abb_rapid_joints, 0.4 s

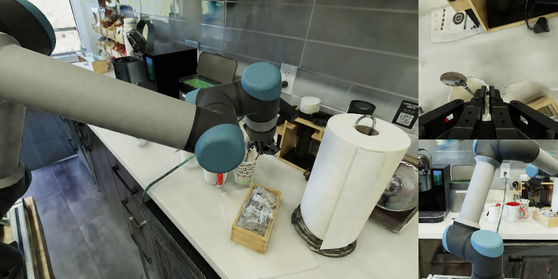R joints -219 -62 82 -124 -65 -28, 709 -263 159, 43 20 -88, -7 -96 -26, 5. Camera 225 -577 555, 55 63 -55, 75 -66 1
MoveAbsJ [-218.9,-61.7,82.4,-123.8,-64.6,-28.5], vmax, fine, tool0;
g_MoveTo 5.0;

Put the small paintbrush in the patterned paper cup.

g_MoveTo 35.9;
